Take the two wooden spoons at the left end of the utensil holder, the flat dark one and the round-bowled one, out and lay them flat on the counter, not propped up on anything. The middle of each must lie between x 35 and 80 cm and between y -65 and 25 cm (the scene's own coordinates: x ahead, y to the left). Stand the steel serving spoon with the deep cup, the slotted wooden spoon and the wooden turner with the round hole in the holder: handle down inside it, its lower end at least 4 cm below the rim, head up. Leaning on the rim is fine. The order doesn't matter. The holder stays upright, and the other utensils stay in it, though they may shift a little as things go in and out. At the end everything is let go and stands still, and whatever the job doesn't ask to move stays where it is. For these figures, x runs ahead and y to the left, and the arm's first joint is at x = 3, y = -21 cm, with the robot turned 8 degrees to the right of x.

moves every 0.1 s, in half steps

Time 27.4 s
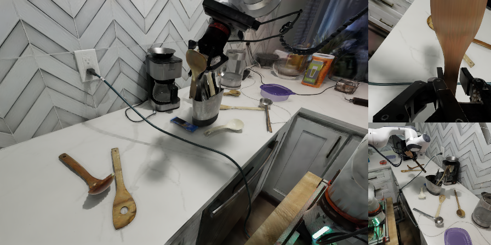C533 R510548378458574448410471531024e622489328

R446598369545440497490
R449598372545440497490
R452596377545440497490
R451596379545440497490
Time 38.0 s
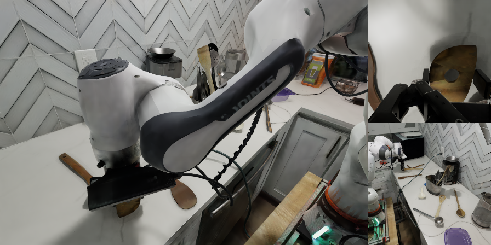C533 R471609319496600505407498463060e584502335

R511484499
R508492500
R504498499
hold
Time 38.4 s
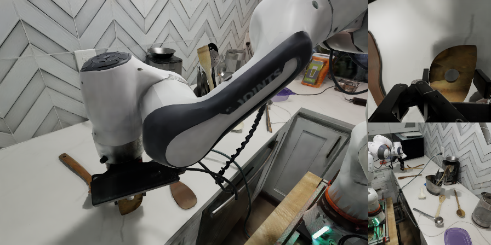C533 R472607319496600505407499462060e585501335

hold
R496502499
R496502499
R496502499
R496502499
R496502499
R496502501
R496502501
R496502499
R496502499
R496502499
R496502499
R496502499
R496500499
R496500499
R496500499
R496500499
R502484501496502501490
R510466503491502502490
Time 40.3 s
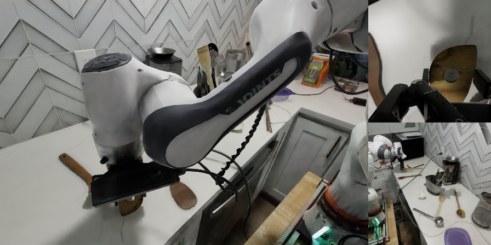C533 R472607318497600503407498463060e586501335

R529422507480504502490
R548380514472506504490
R569344521467508505490
R588330527467510505490
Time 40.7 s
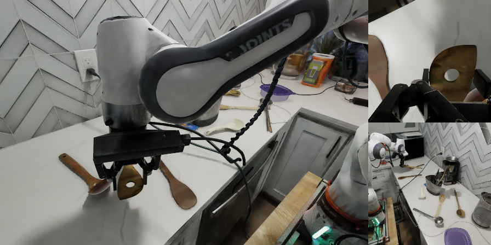C533 R474591319494599485406489469060e594497334

R601332531468510503490
R604342536468510503490
R604356550466512500490
R600368564465514500490
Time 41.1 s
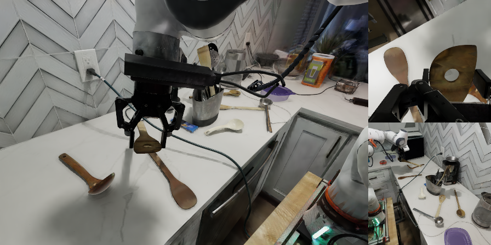C533 R486566324490593466404482478060e609491327

R595380579463516497490
R590386588462516495490
R584390601461516492490
R578390609459518492490
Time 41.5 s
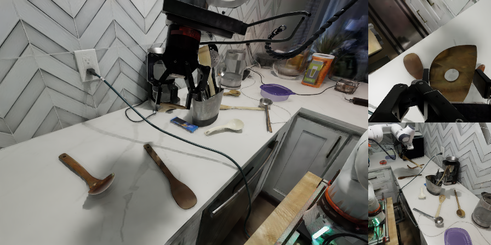C533 R498548339487585449402480491060e616490326

R574392614459518490490
R571394618459518490490
R564394620457518489490
R562396621458518487490
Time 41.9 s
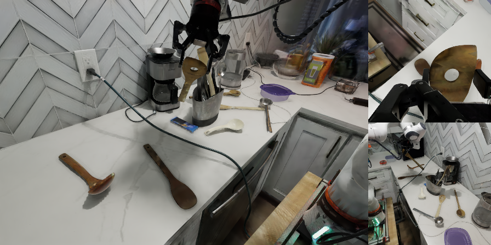C533 R510532357482573434402481506060e616490332

R559396624456518487490
R558396626457518485490
R550420619461516484490
R542444611467514484490
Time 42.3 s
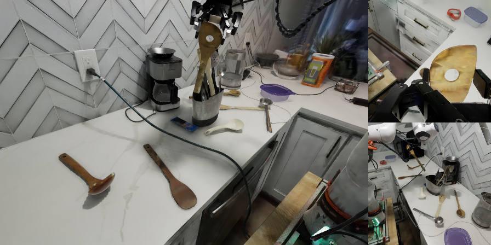C533 R519518375477558422403486518060e612492344

R524488580477508485490
R509518555488504486490
R501522525493500488490
R500510508497498489490
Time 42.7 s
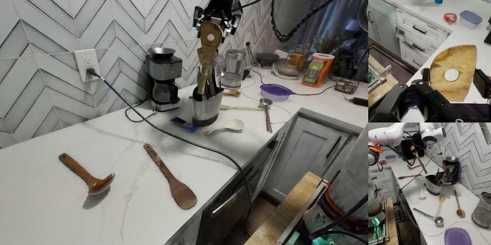C533 R521520385476553419403489522060e610495352

R504500499499498489490
R507494498501500490490
R507494498501500490490
R507496498499500489490
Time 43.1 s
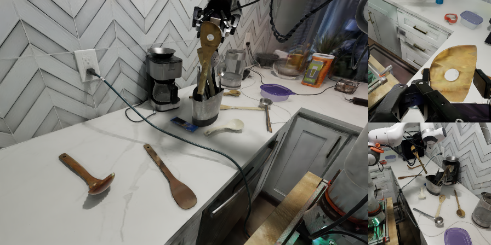C533 R521519384477553418403490522060e609495353

R507498498500500492490
R504502501500500494490
R503506503
R501506502
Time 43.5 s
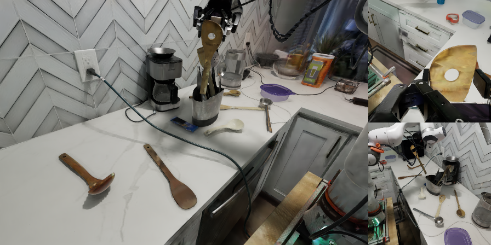C533 R521519384478553418403493522060e609496353

R501506502
hold
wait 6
R501508502
R500516506
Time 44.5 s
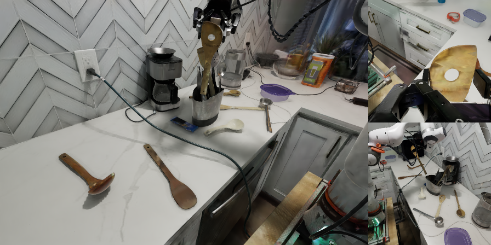C533 R521519385479554418403494522060e609496354

R499540516
R498562527
R495582536
R494594542
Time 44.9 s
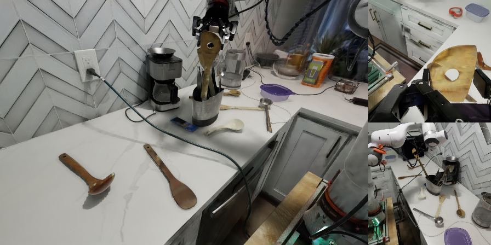C533 R522527388480554418402496521060e607497356

R496598543501502504490
R496598543
R498594541503502505490
R499592539502502507490
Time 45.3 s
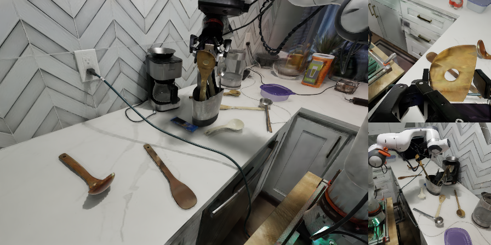C533 R521540394480554418402496521060e605500360

R499590537502502507490
R500588535502502507490
R501572530500502506490
R502556521500502506490
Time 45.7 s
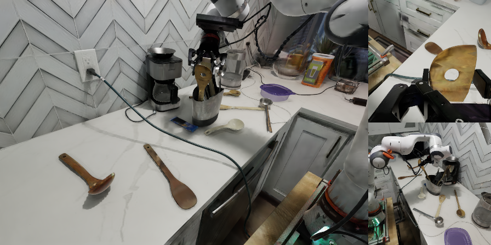C533 R520552399480554418402496521060e604502363

R502534513503502505490
R502518507503502505490
R503510503503502505522
R503506503503502505522
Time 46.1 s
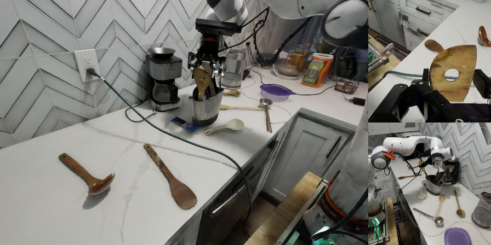C533 R520554400480554418402496521062e603503365

R503506503503502505522
R503506503503502505516
R504506501503502505508
R505506497
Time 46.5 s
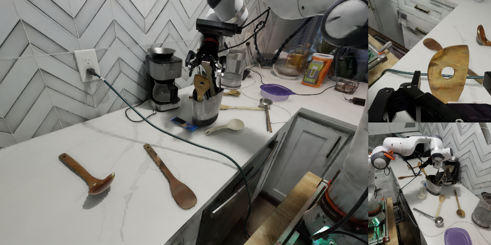C533 R520555401479554419403494522082e603503365

R504502495
R504500493
R502498494
hold
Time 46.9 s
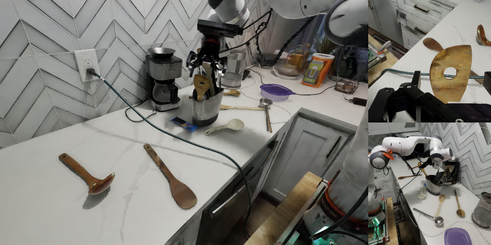C533 R521555401478555419403493522082e604502364

hold
hold
hold
hold
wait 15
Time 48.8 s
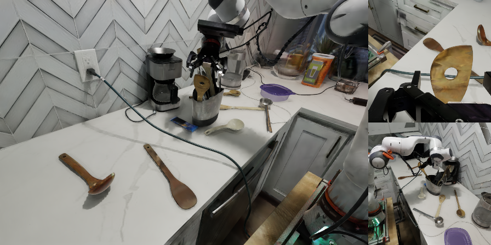C533 R521555400478555419403494522082e604502363

R498498501
R500490513
R504484522
R513470546502498501500
R526458566502496501500
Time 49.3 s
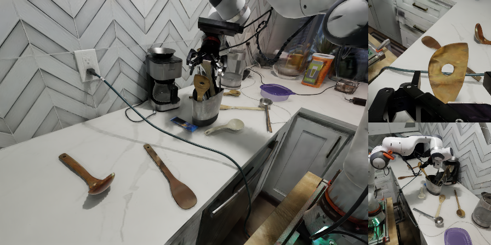C533 R521553404477556420403492523082e604502365

R555474579513482506463
R581496585524470511463
R609530583540452518465
R623550577551442524474
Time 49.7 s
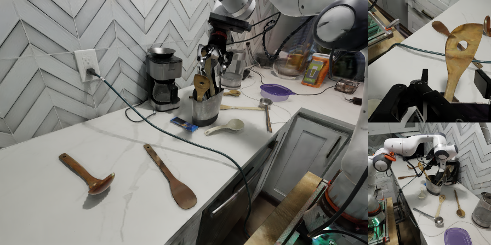C533 R533554417483565426402482507058e605505369

R632560569557434526482
R635564566560432529491
R635568559560430529500
R634572555560430529500
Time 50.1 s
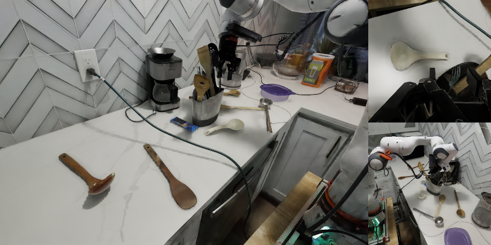C533 R550565432494584446410471467044e608501365

R628578553556428529500
R622586553552424528500
R612594559549420525500
R602602564547418523500
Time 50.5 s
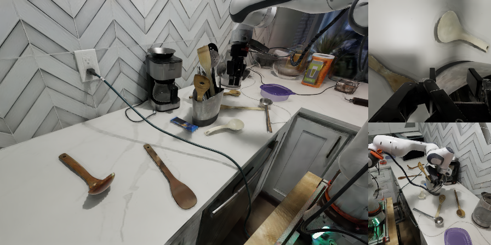C533 R565577446495595469435473429044e614496357

R589606573546416522500
R579608576544414520500
R573602576541416517500
R567598577539418516500
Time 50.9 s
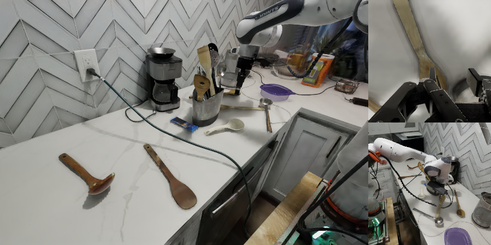C533 R576593461492599489472487405044e616495356

R551576559530434511500
R537560543522450509500
R518534518513470506500
R504514501507482504500
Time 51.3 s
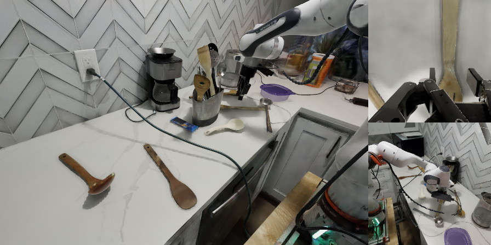C533 R582602469490600498496497400044e617497359

R498504491503490503500
R495500488503494503500
R496500486
R496500486
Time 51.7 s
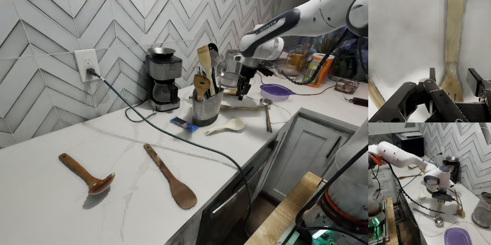C533 R582602470490599499498498400044e617497359

R496500484
R498498487
R499496489
R502496494
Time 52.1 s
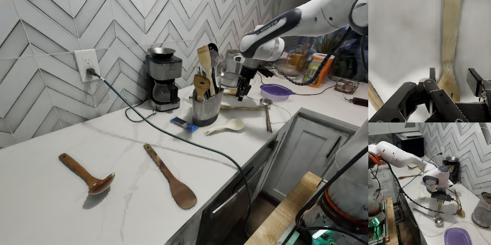C533 R581602468489599499499499400044e617496358

R502496499
hold
hold
hold
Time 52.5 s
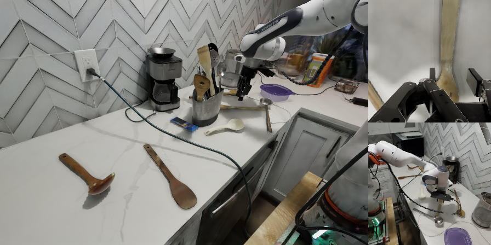C533 R581602467489599499499499400044e617496357

hold
hold
hold
hold
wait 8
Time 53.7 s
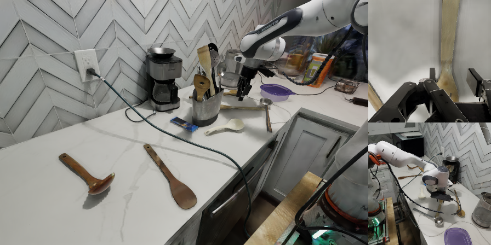C533 R581602467489599499499499400044e617496358

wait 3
R495516503
R494532500
R492554500
R490572497498502499500
R493576494
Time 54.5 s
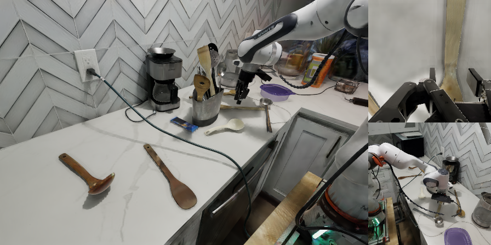C533 R580609468489599499499498400044e616497361

R494574492
R497556491
R497538491
R499520489
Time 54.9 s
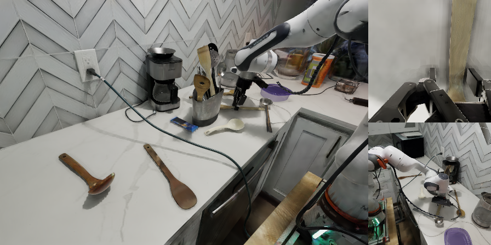C533 R579617469489599498498498400044e615500365

R499510489
R500510487
R500510487
R500510487
R500510487
R500510487
R500510487
R500510487
R500510487
R502510488500500500460
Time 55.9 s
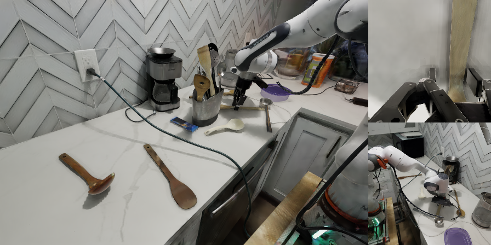C533 R579617469489599499498498400043e615499365

R502510488500500500460
R502510486498500499460
R502510486498498499467
R504510487498498499474
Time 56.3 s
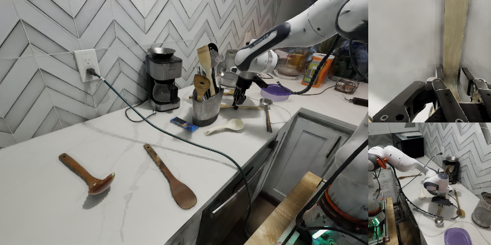C533 R579616469489599499498499400026e615499364

R504510487498498499474
R504510487498500499474
R504510487
R504510487
R504510487
R504510487
R504510487
R504510487
R504504487
R504498487
R501498496498508499490
R501498504498516499490
R497496522500532500490
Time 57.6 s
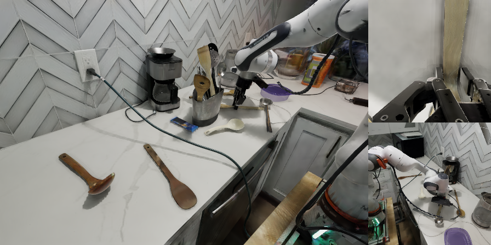C533 R579616469488599499495499400026e615499365

R494494540500546500490
R490494553500556500490
R487492563500562500490
R485472562500552500490
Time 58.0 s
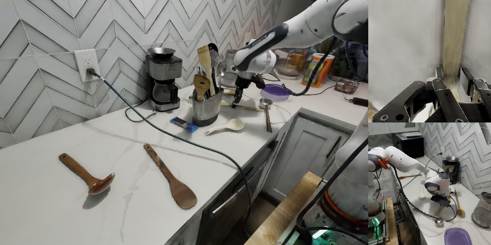C533 R578616474488599502470498404026e615500366

R486452561501542498490
R493416550499528504490
R503388539500518508490
R518354522500512521490
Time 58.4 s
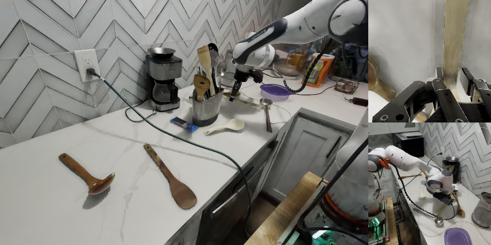C533 R576607481484599505458498409026e615501366

R531330507501510532490
R542314492503508539490
R547308483504504543490
R535316473506502543490
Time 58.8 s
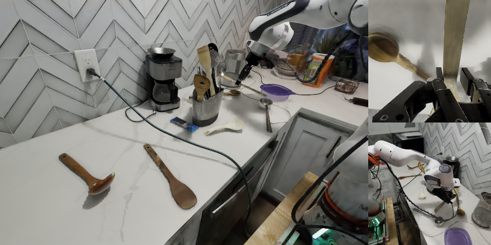C533 R581583482465593509454492412026e620496359

R522326467506500543490
R498344458507496540490
R480358450507494538490
R456378439508492536490
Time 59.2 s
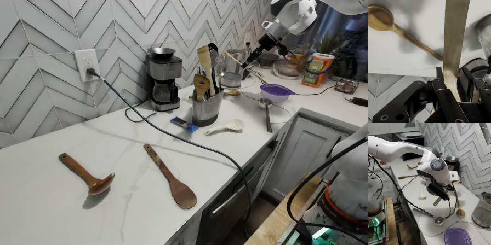C533 R581561479445583514456486411026e624492349

R442394428510490536490
R422414414511486533490
R404426404512484531490
R384438394512482529490
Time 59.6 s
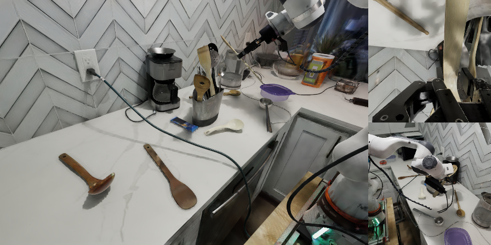C533 R568548470430570515464484408026e625490340

R372444390513482527490
R368450389515484526490
R370452392518486524490
R372452392518486524490
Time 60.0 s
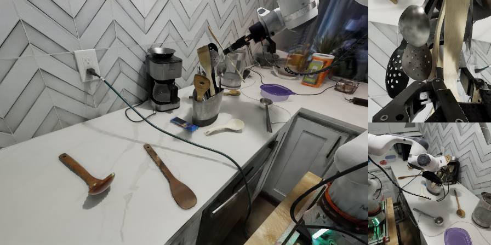C533 R546542456420558512475485404026e625489331

R374452393518486524490
R373450395517484526490
R374450397517484526490
R374450399519484527490
